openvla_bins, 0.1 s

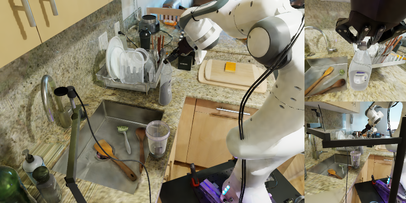R 77 -217 1115, -64 39 66, 40 -57 72, 30. Camera 961, 0 -78 -63

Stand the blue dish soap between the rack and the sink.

128 130 130 128 128 129 1
